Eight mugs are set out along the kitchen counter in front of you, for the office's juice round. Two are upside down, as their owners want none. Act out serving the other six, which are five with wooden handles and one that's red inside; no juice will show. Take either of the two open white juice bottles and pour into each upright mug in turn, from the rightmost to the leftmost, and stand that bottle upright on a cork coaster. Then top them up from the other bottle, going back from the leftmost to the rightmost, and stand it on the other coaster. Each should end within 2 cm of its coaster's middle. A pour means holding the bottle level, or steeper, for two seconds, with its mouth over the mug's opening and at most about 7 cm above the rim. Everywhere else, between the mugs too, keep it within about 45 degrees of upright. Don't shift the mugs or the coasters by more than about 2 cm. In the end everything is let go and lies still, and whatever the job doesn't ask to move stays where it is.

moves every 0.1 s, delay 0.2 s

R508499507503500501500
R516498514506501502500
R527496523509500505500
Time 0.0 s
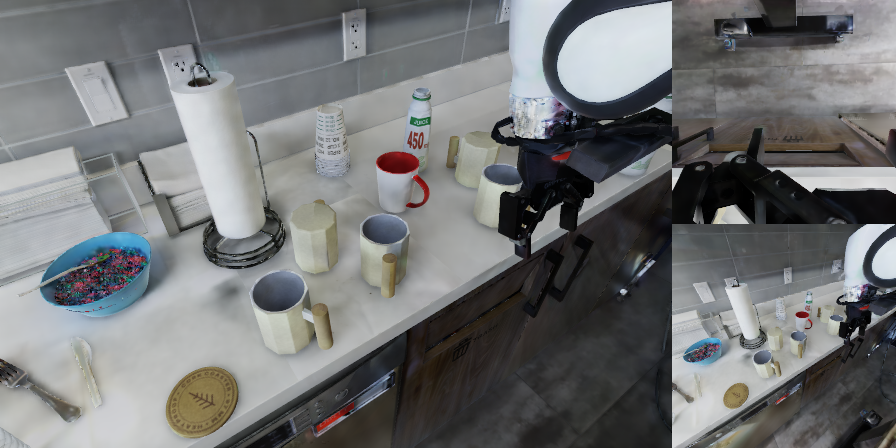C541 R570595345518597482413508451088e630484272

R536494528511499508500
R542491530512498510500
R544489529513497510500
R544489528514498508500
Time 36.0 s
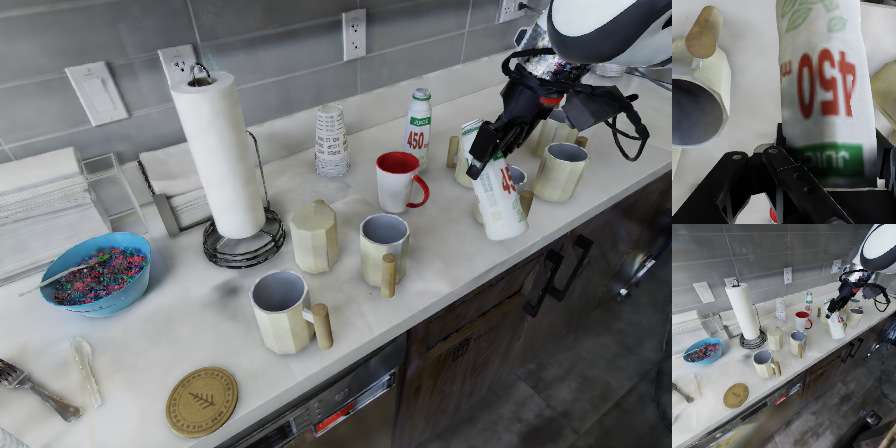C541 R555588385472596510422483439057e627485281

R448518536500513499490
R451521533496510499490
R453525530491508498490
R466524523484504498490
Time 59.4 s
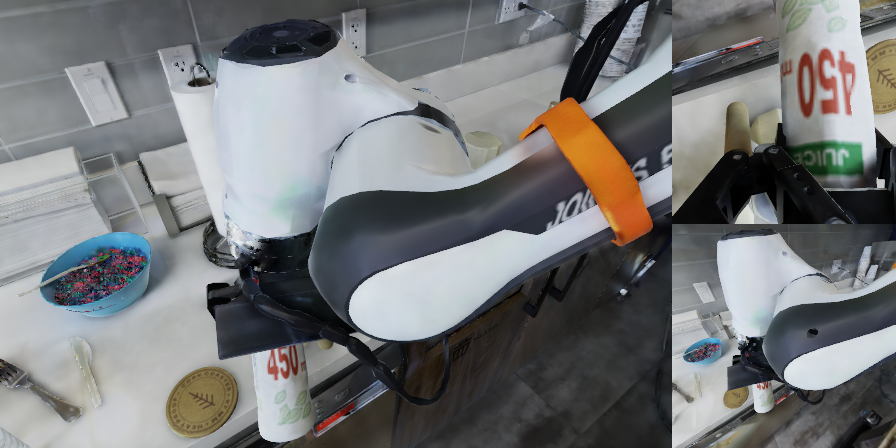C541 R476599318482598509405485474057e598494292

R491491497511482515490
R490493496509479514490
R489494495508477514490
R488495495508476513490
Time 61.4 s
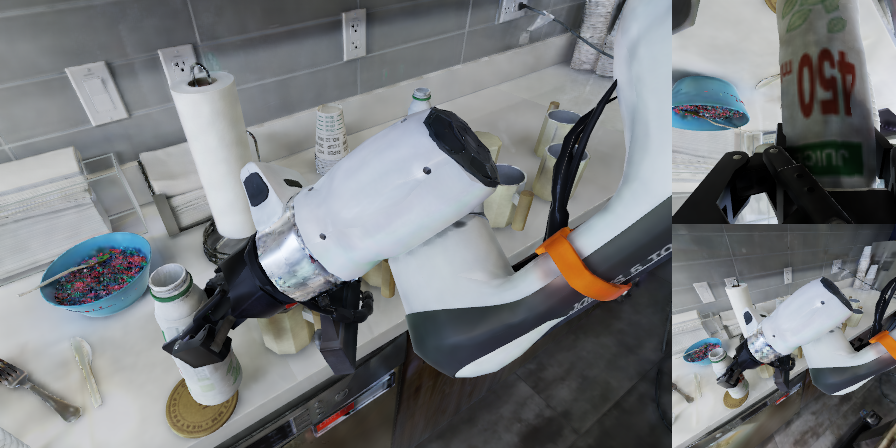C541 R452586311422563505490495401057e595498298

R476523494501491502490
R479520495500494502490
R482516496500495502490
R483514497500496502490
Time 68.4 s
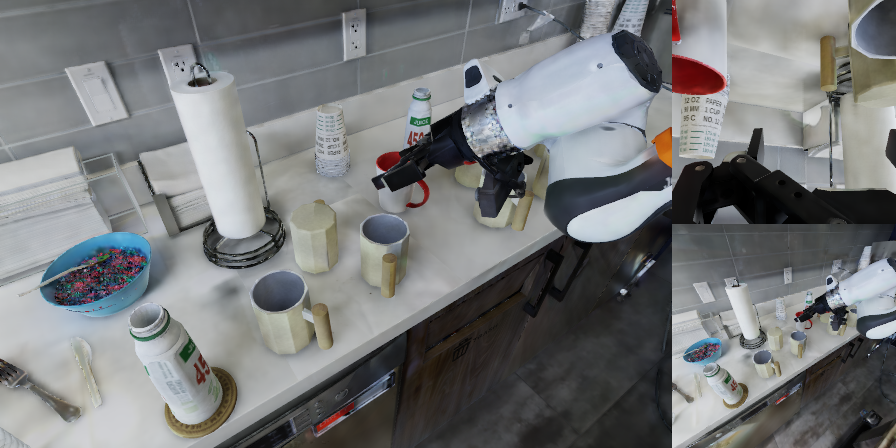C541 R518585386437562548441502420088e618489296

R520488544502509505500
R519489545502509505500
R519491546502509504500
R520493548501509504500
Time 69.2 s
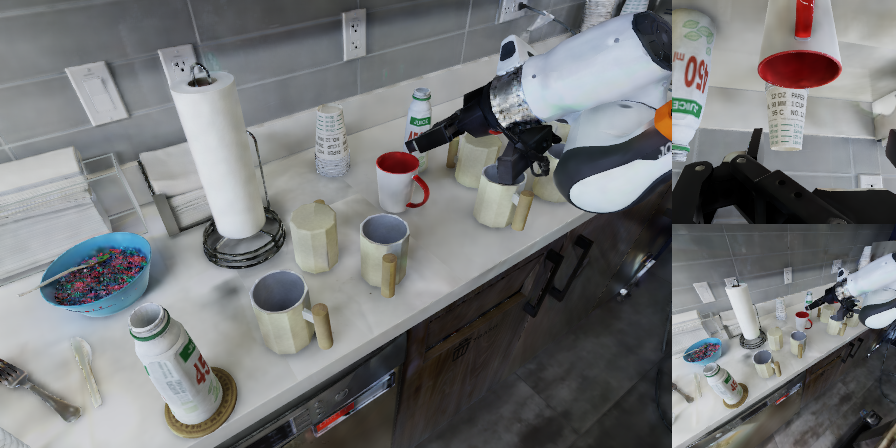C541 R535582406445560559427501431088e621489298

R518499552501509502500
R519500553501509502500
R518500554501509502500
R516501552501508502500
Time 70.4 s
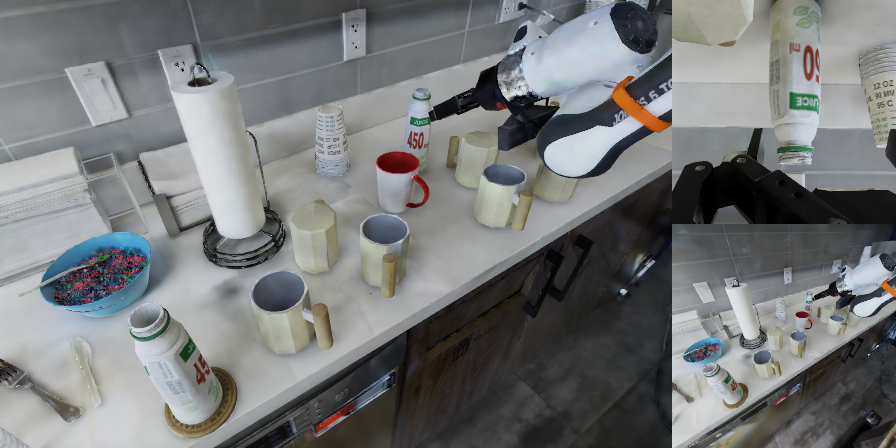C541 R553583435458559569414500448088e620494311

R490505521
R490506521
R490506521
R491506520
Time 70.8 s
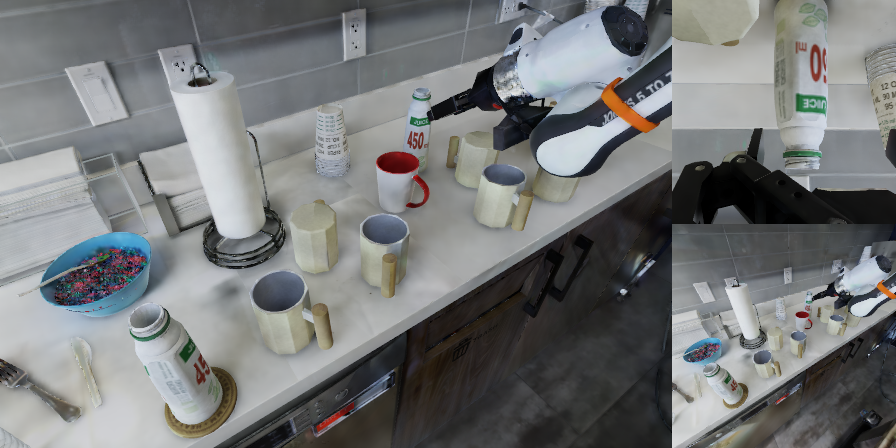C541 R552584438459559570414500449088e619496313

R492504518
R492502516
R493501514
R493500513
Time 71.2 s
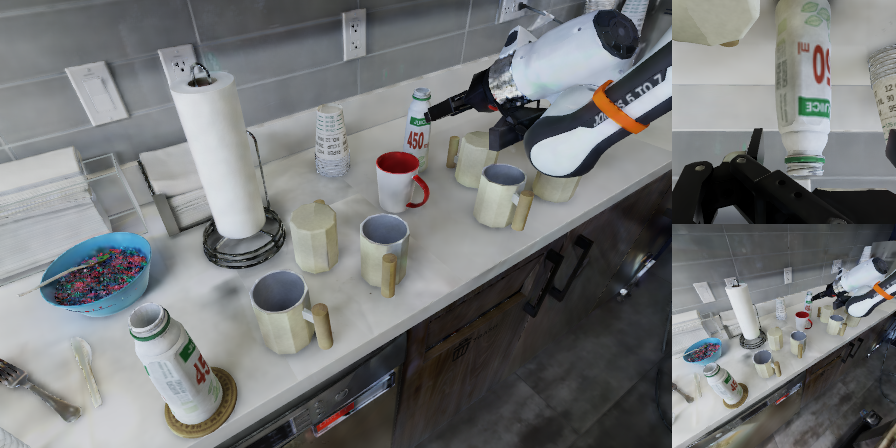C541 R551586440459559569414500449088e619497315

R494500512
R494501512
R494501510
R495502507
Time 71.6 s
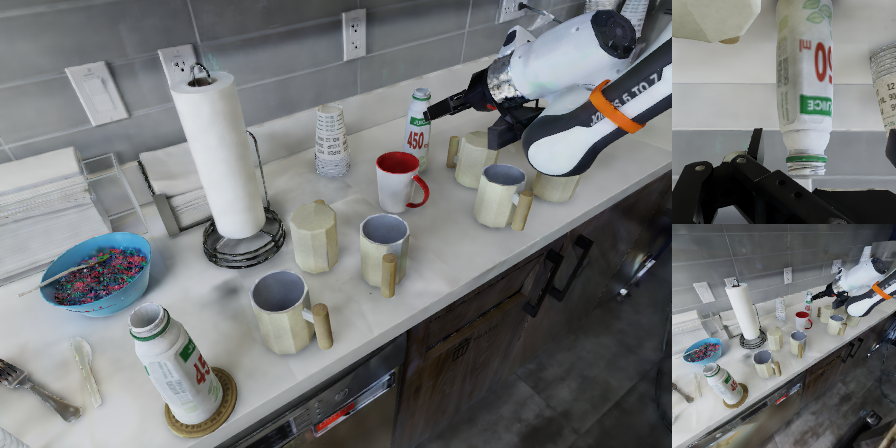C541 R551586441459558570414500449088e618497316

R497501505
R499499502
R501498500
R501497499
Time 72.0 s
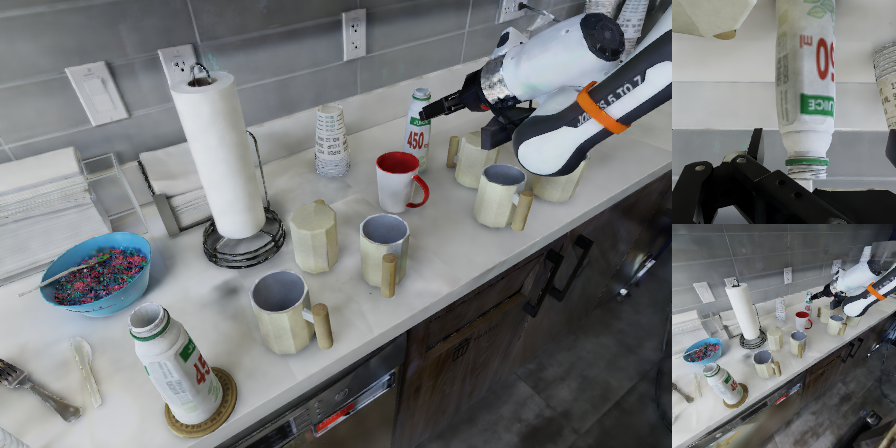C541 R549587444459558570414500449088e617499318

R501498498
R501498498
R501499498
R501499498
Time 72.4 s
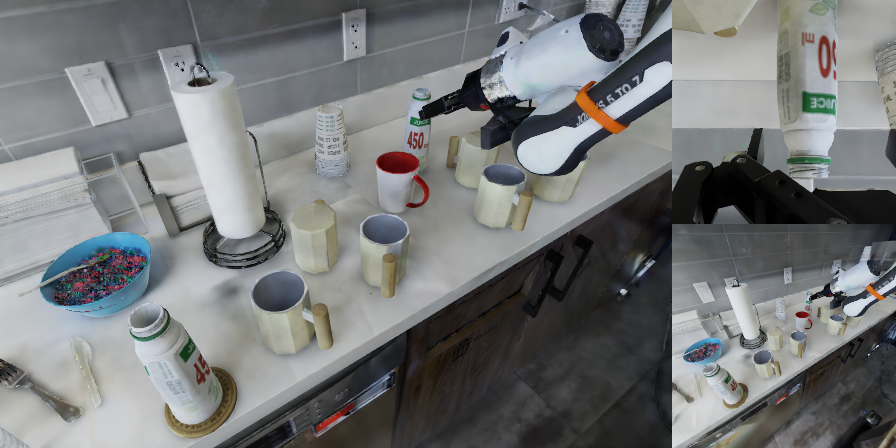C541 R550586444459558571414500449088e617499318

R501500498
R502500498
R499505504
R497510511
R493517520499501501500
R489523530
R485525535
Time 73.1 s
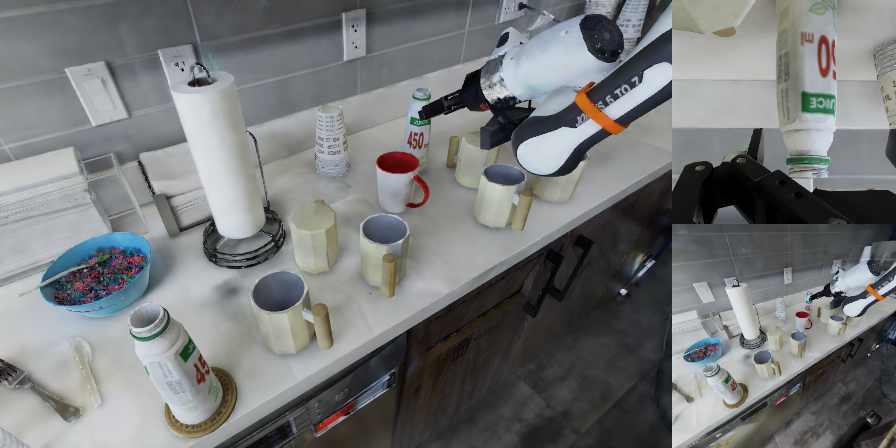C541 R549586444458557571414500449088e617499318

R481527538
R480524535
R480520531
R482515525
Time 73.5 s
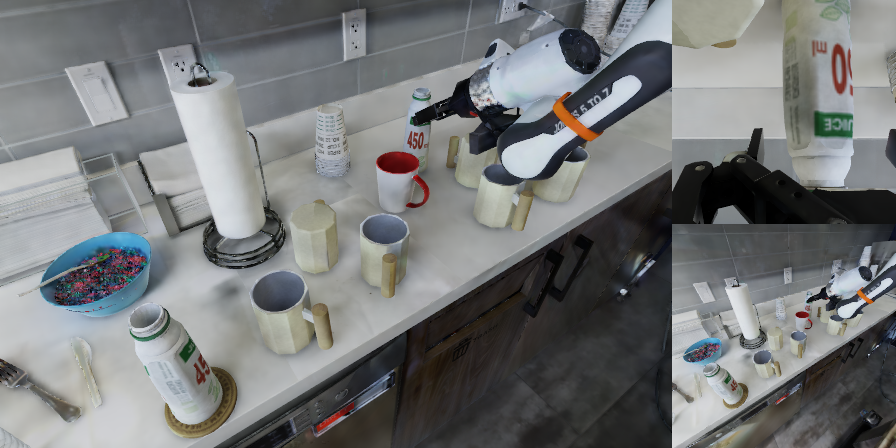C541 R547593451459558570413499450088e614505325

R484512521
R488507516
R491504512
R493503508
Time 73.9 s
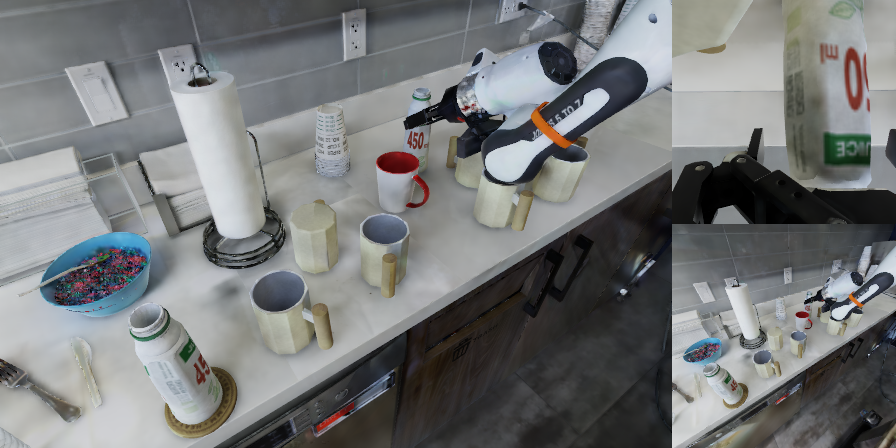C541 R544598457458557571414499450088e612511331

R495502506
R495502505
R495502505
R496503504499500499460
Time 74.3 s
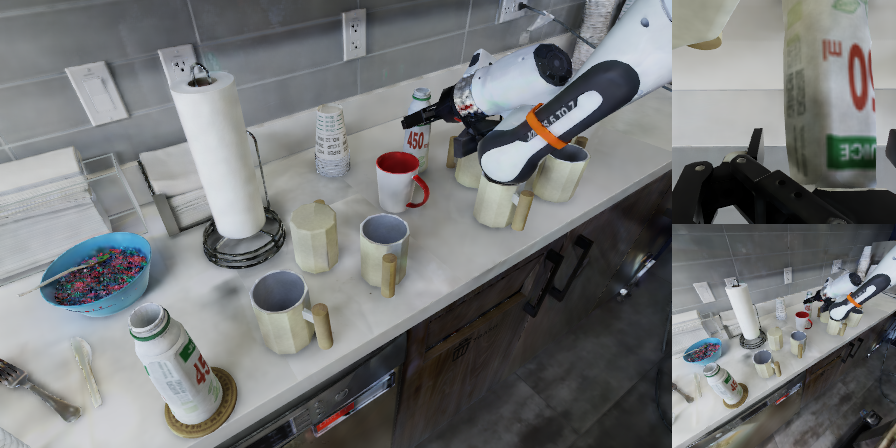C541 R543598459458556571414499450088e612512332

R497503503499500499460
R499502502500500499460
R501501501500500499460
R501500500500500500460
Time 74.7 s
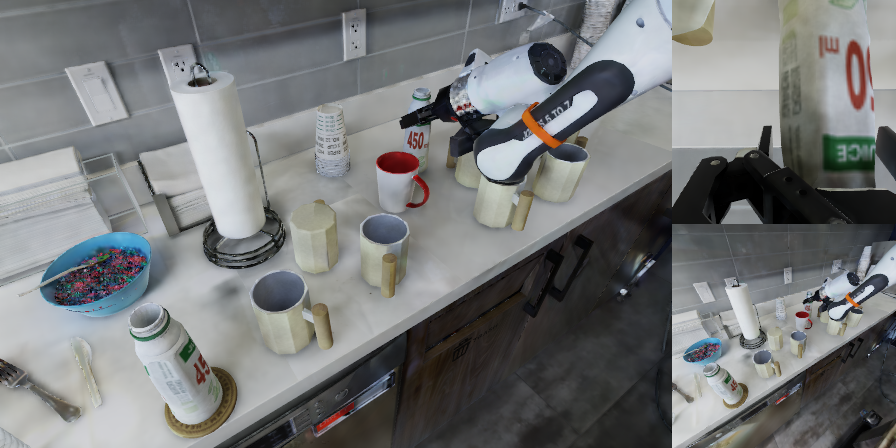C541 R542599459458557571414499450071e611513333

R501500499500500500460
R501500499500500500460
R501500499500500500460
R501500499500500500460
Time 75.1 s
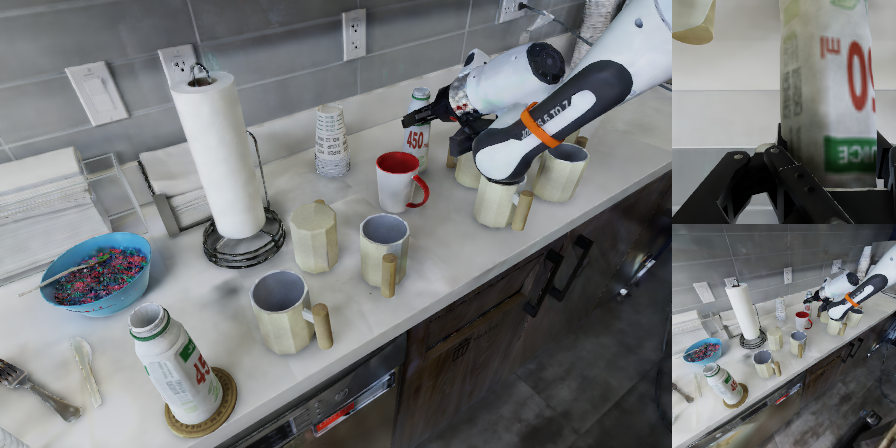C541 R542599460458557571414499450055e611513333

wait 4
R501491499
R501482499
R500469496499501500490
R500457492
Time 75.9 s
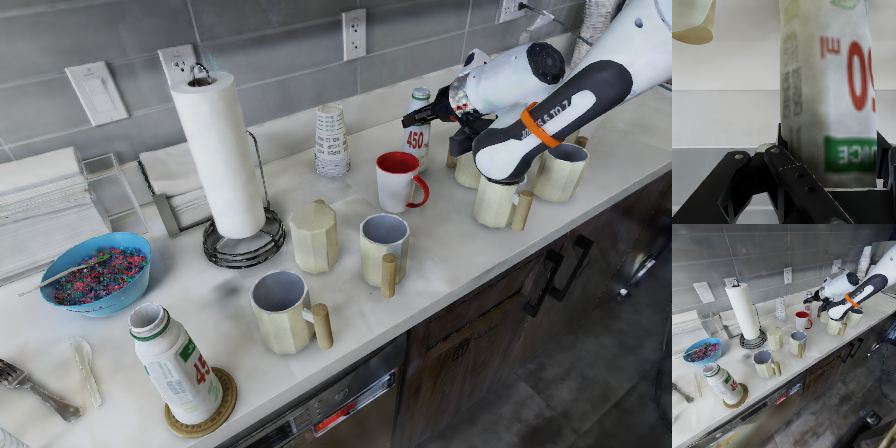C541 R542599460458557571414499450055e611513333

R499450486498503498490
R499448480497504498490
R498452472495505498490
R497456466494506498490
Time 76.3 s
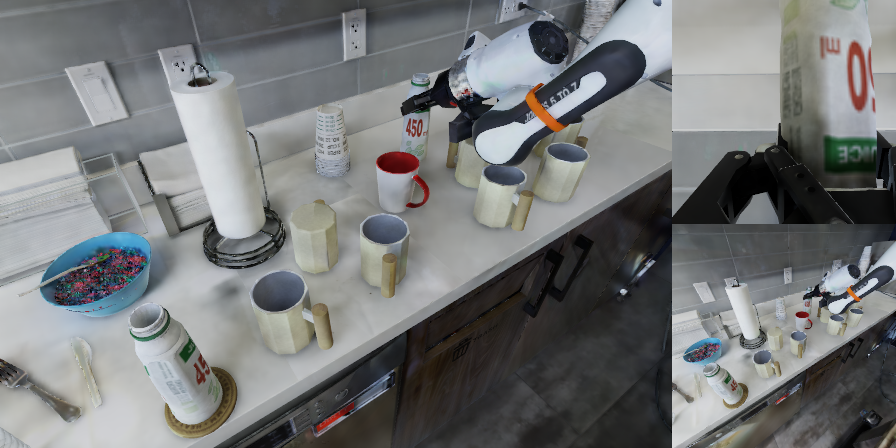C541 R541589460459557571413500450055e613509329

R497460462493506498490
R497462460493506498490
R500468463493505498490
R502474466494504498490
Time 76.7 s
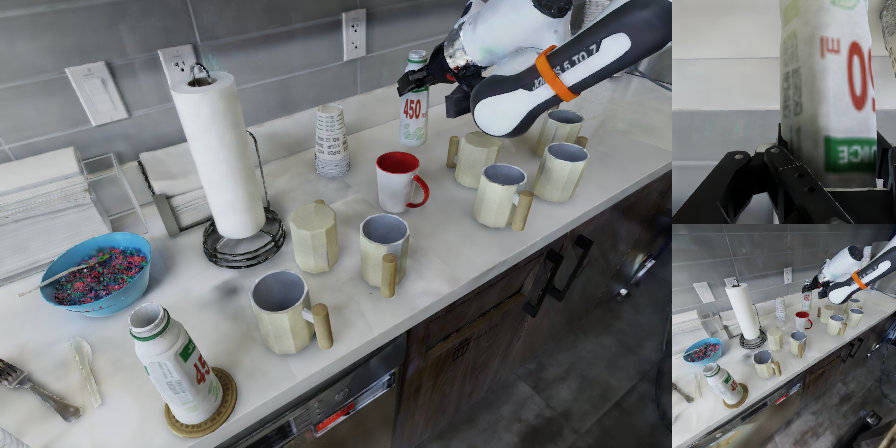C541 R537577454463561570412500453055e613502321

R505484474495504499490
R506492481496503500490
R506497486497502501490
R506499489498502501490
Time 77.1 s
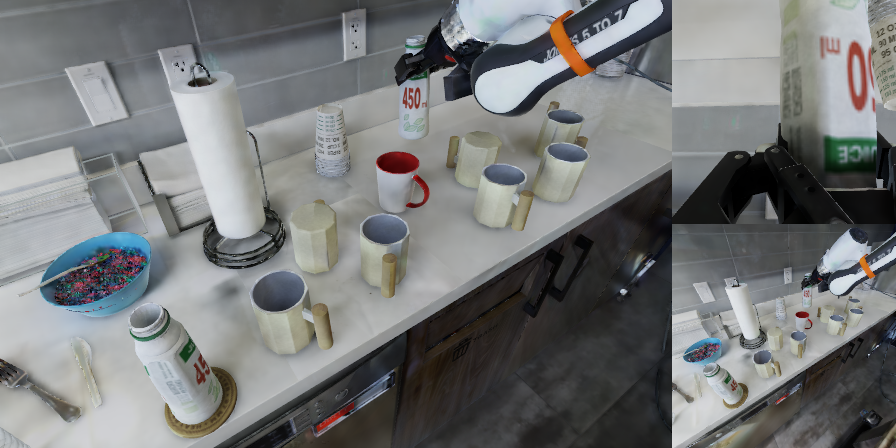C541 R536569448466565568410501455055e614497314

R505499490
R505497491
R504496492
R503496494
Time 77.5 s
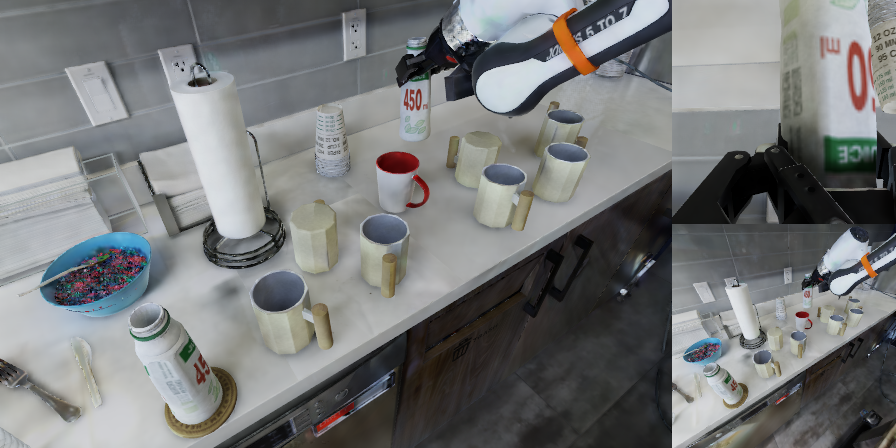C541 R536570446467566568410500456055e614496312

R502498496
R501500498
hold
R499501502
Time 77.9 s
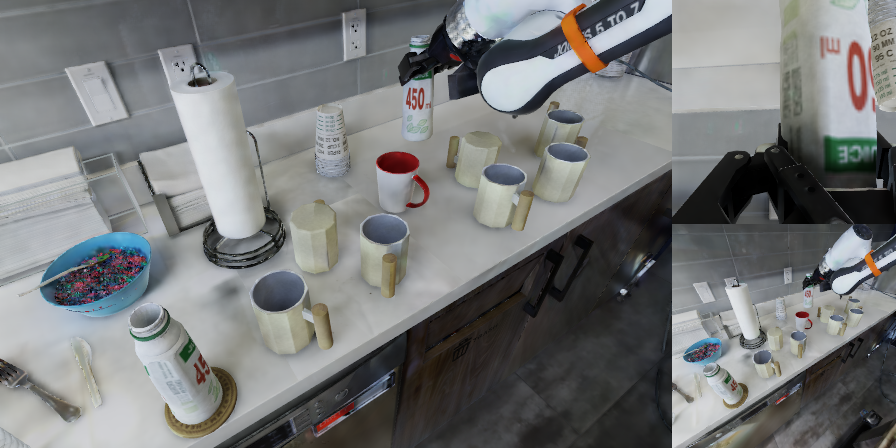C541 R537568444467566568410499457055e615495310

R499501502
R499500502
R499500502
R499500502
R499500502
R499500502
R499500502
R499500502
R499500502
R499500503
R499500503
R499500503
R493495490499500501490
R486490477499501502490
R485489473
R484490463497501501490
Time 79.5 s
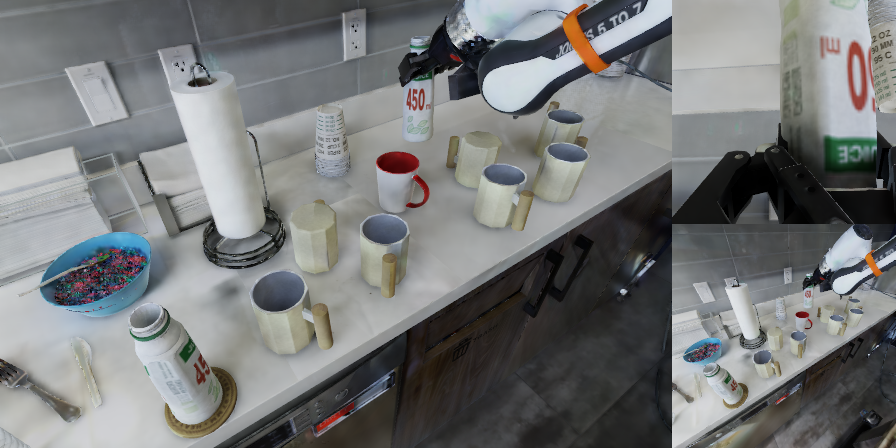C541 R537569444467566568410499457055e615495310

R486493456495502501490
R488495452494503501490
R488498448493503500490
R489499446492503500490
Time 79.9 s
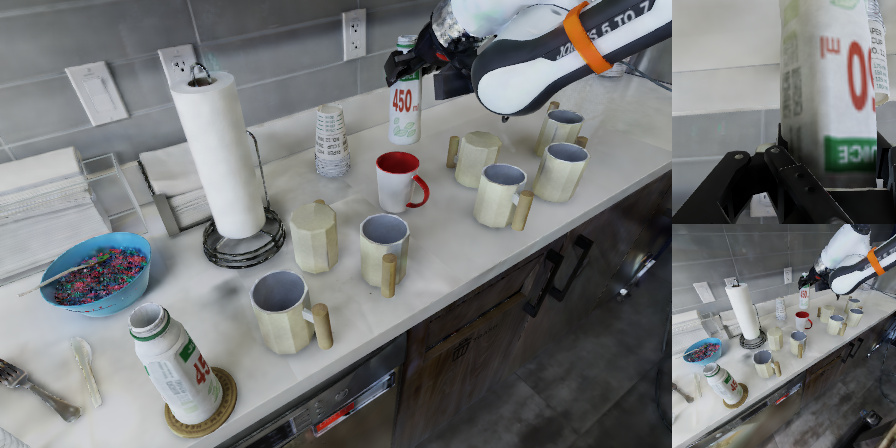C541 R530566437466566567410496458055e614494307

R490500447492503500490
R489501447492503500490
R488502446492503500490
R487502446492502500490
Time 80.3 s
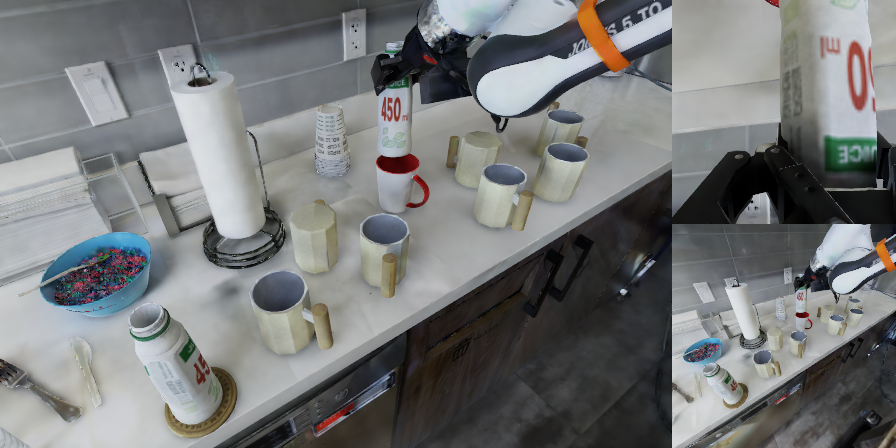C541 R522565423468571562408492461055e614491300

R486502446492502500490
R486502446491502500490
R487503447491502500490
R486503446491501501490
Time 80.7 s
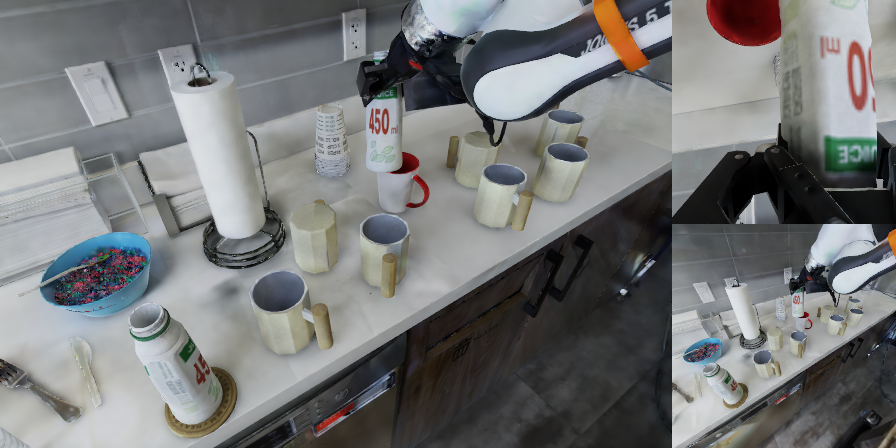C541 R516566411469575558407490464055e615489295

R486503446491500501490
R486504447490500501490
R486504446490500501490
R485504446490500501490
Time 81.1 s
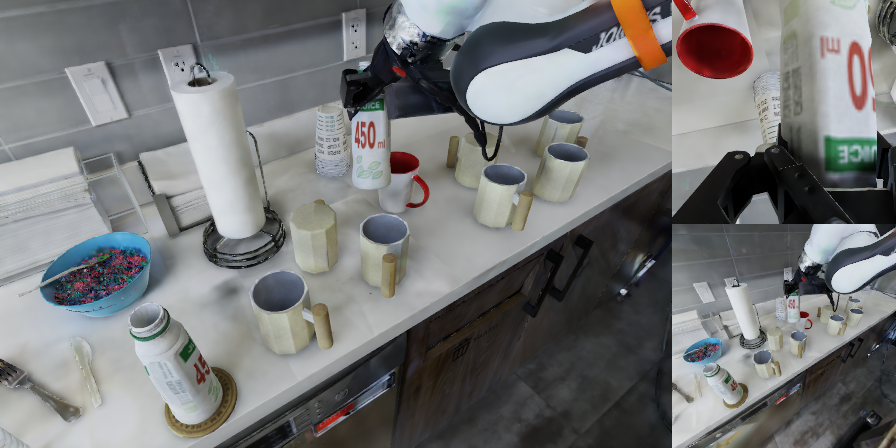C541 R509566398469579553407487465055e615488291

R486504447491499502490
R485504447491499502490
R486504447491499502490
R487504448491499502490
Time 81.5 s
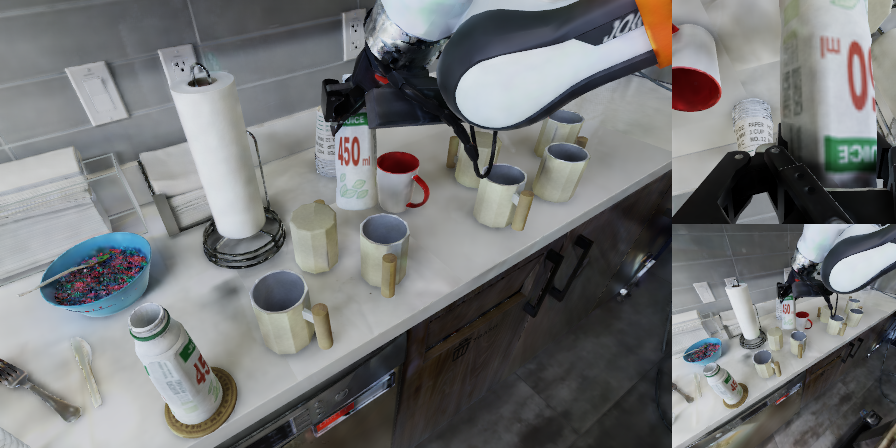C541 R502566385468583546408483466055e615487288

R486504447490499502490
R486504447490499502490
R486504448490499501490
R486504448491499501490
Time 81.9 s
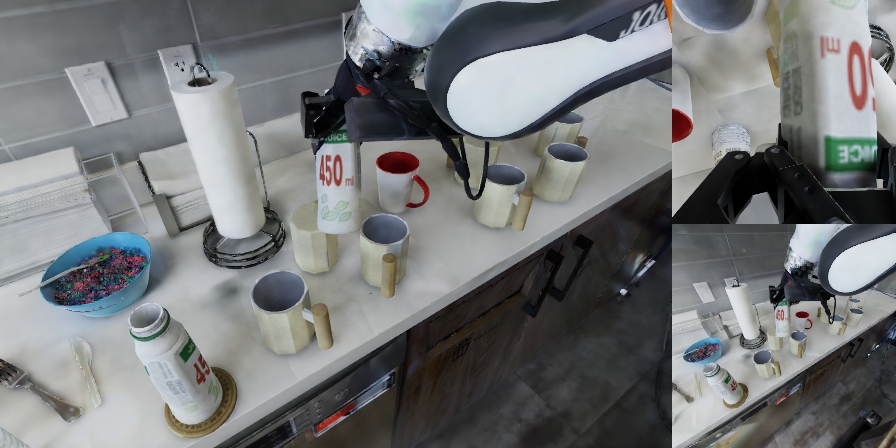C541 R496567373466585540408479466055e615487286

R485503449491499502490
R485503450491499502490
R485505451491499502490
R484507451491499501490
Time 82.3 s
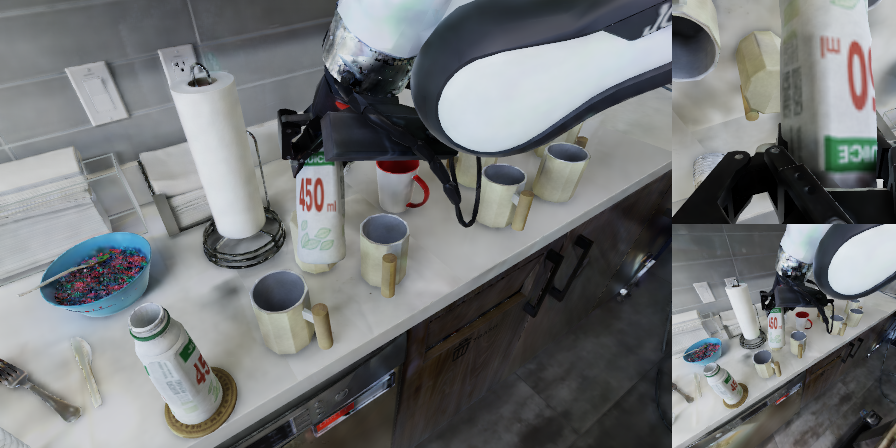C541 R489568358464587532409475466055e615487284

R484508452492499501490
R485516454493499500490
R486524456494499500490
R487531460495499499490
